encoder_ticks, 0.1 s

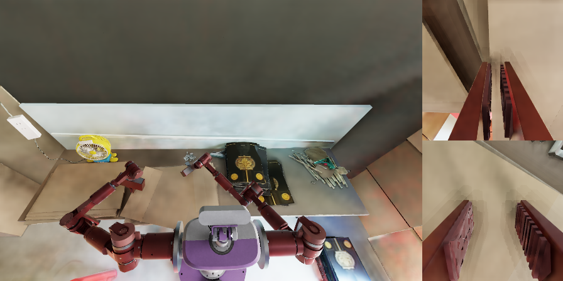R joints 155 -113 -130 -48 25 80 8, 556 193 61, 37 32 -87, 65 -76 0, 31. L joints 32 29 -29 -108 -71 109 -30, 373 568 88, -13 23 -96, -21 -96 -20, 6. Camera -93 57 1224, 63 -4 -78, -2 -100 3
3810,758,568,1501,2332,2964,2140,31,2411,2379,1724,820,1243,3288,1708,6

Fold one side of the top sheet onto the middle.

3810,758,568,1500,2332,2964,2140,30,2413,2374,1723,818,1245,3286,1709,0
